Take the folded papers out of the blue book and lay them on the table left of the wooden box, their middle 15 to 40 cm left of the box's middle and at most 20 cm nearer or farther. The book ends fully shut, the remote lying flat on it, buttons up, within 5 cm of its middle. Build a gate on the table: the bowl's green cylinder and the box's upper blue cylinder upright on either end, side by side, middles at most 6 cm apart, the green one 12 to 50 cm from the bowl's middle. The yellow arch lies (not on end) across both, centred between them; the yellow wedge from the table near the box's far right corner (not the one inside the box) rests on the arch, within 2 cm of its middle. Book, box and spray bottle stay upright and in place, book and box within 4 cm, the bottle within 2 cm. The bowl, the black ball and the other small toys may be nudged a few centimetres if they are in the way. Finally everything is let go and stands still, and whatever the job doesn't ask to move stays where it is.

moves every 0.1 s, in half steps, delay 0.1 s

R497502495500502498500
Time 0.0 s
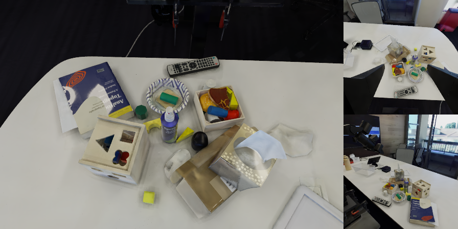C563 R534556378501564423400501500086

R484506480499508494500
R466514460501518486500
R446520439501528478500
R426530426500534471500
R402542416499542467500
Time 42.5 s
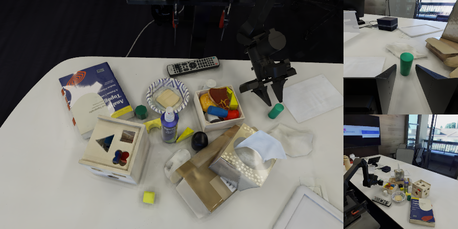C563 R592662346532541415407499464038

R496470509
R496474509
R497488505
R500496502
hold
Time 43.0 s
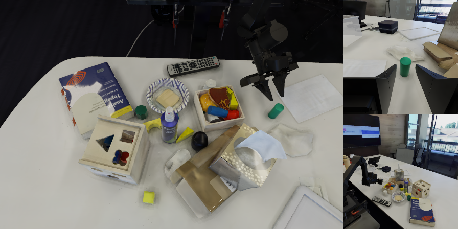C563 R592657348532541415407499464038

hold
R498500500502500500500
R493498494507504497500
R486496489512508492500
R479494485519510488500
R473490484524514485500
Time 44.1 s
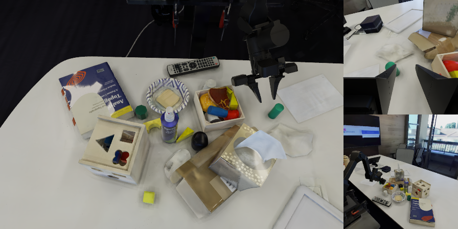C563 R580653344524561424404524488038

R448474505532530478500
R450472511532530478500
R454470514529530480500
R457470517527528481500
R461476520524524485500
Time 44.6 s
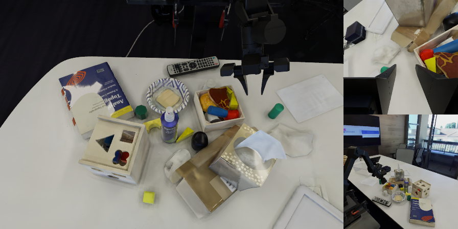C563 R568646346518576437411539522038

R469478518519520488500
R476484515514516491500
R488490510508510494500
R495496503
hold
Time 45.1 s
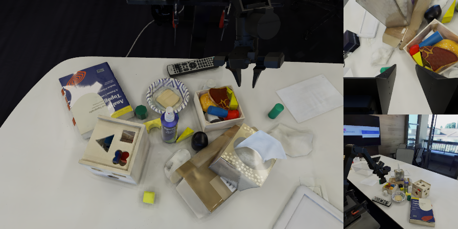C563 R562642350515582445418542540038

hold
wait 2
R498498498502502498500
R492502490507508495500
R486508482514516491500
R477514474519524488500
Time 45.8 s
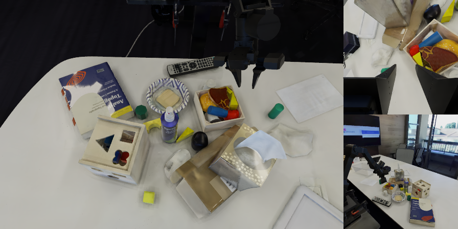C563 R562642349516583446420543541038

R470516471524530485500
R464516469529536482500
R458516470533542481500
R452514475535546481500
R453512481535546481500
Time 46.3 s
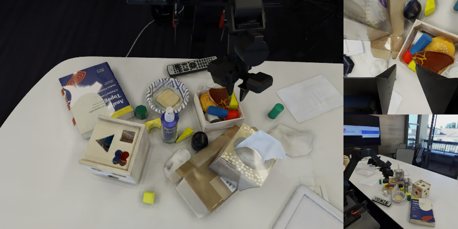C563 R554645342514591460441540570038

R452508485533548481500
R453506491533546483500
R456504496530544486500
R459502501527540488500
R466500505523534489500
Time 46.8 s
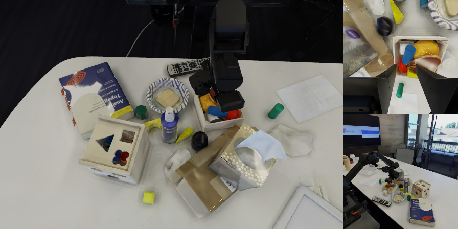C563 R541647339515597483484520597038

R474500504518524492500
R485500503511514496500
R496500501504506499500
hold
R500504502
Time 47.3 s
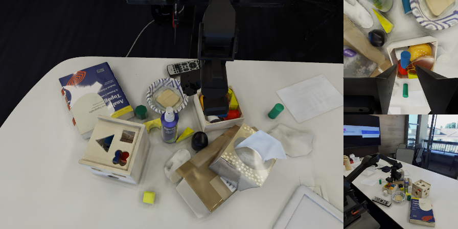C563 R537647339517598490500510600038

hold
hold
hold
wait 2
R502510500
R504520499
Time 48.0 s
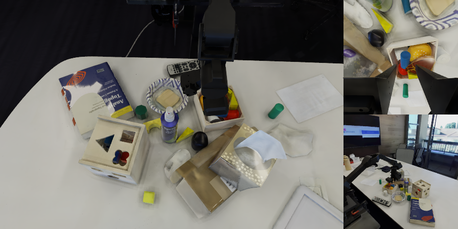C563 R537647340517598491500510600038

R504526499
R504524499
R502518500
R502516498
R502516498
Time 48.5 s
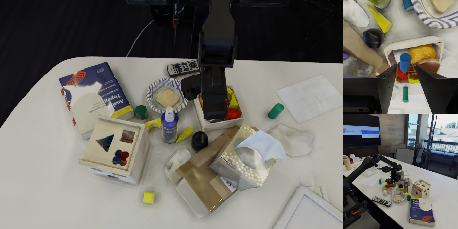C563 R537653339518598491500510600038

R503514497
R502514498
R502512498
R502512498
R502508498
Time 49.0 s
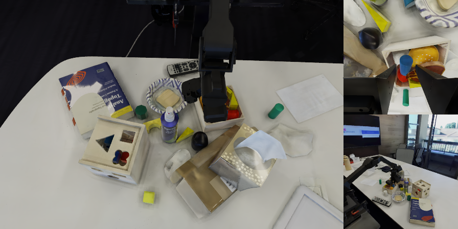C563 R538656339518598491500509600038

R500506500
R500506500
R502508498
R500510498
R502510500
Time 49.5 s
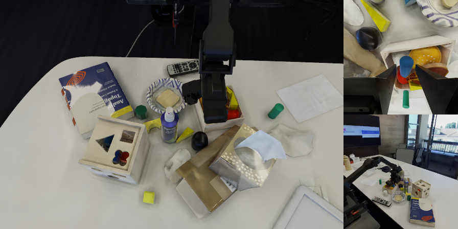C563 R538658339518598491500509600038

R502508498
R500508498
R502510498
R500508498
R502508500
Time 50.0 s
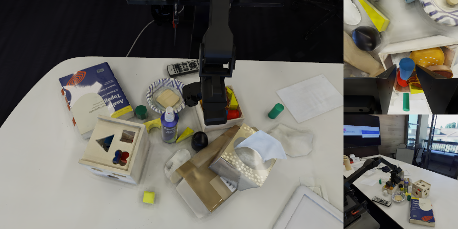C563 R539660339518598491500509600038

R500504500500498500462
R500502500500498500462
R500500500500500500474
R500500500500500500476
R500500502502500500476
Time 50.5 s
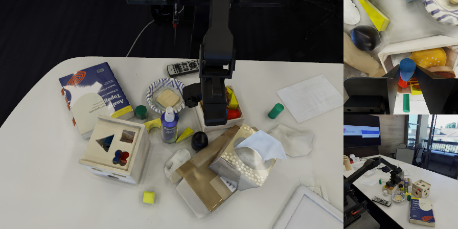C563 R539661339518598491500509600025

R500500500500500500476
hold
hold
hold
hold
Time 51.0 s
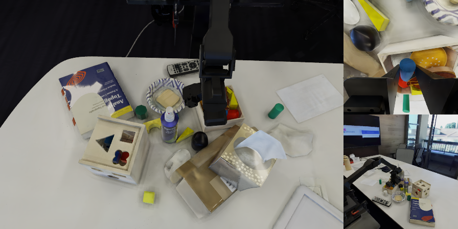C563 R539661339518598491500509600025

R492490500
R486480499
R482474496
R482474496
R490474500
R493472503
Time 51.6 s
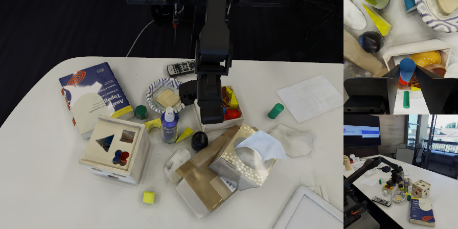C563 R536656338518598491500509600025

R495470503
R497470503
R495470503
R495472503
R495470503
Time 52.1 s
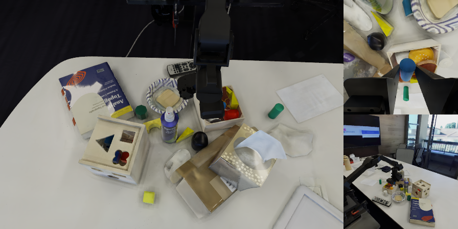C563 R535649339518598491500509600025

R495470503
R495468503
R498480502
R500492498
hold
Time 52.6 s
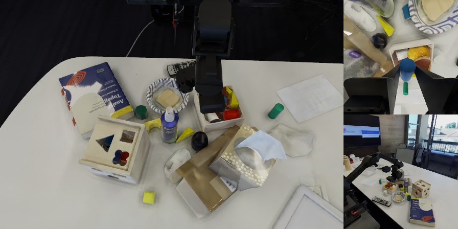C563 R534643339518598491500509600025

hold
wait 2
R504500501500498500490
R511500498495490503490
R524504495488480506490
R536504496482470508490
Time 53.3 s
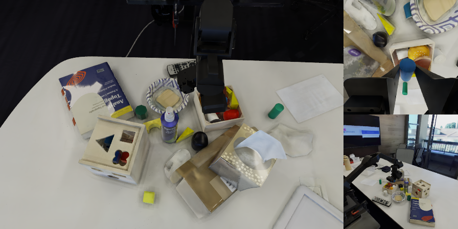C563 R535643339518598491498510599025

R544504496479462510490
R552504497475456513490
R561502503470450516490
R567500511467446517490
R570498516467444519490
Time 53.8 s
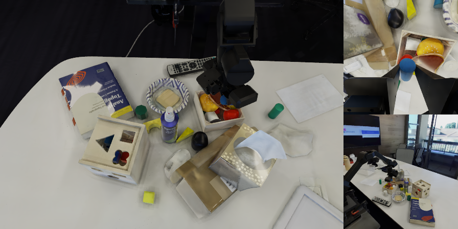C563 R548644339515596475458529586025

R568494524465444521490
R567492531463444520490
R563490537465448521490
R559486540465450521490
R552484542467454521490
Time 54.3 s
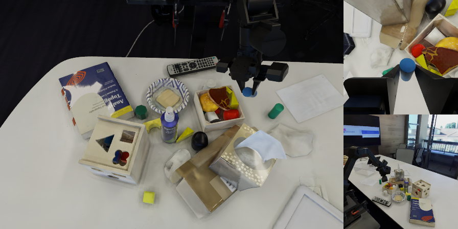C563 R565642345517587455420539545025

R543484545469460518490
R536484541474466517490
R527486537478474514490
R521488527483480511490
R509494516490488506490
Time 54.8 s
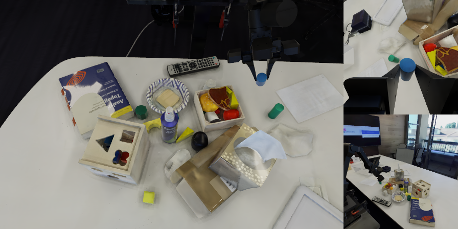C563 R574639355522579442406534510025

R503496507495496503490
hold
hold
hold
hold
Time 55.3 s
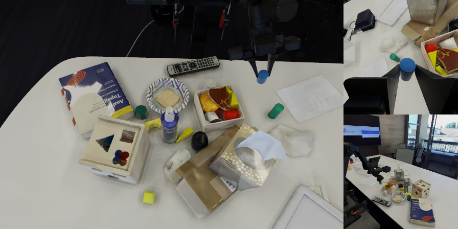C563 R575638357523577440405531504025

R505504495498498502490
R521516488491490504490
R540532478483480511490
R555544473474472515490
R567552476469468518490
R569556483467466519490
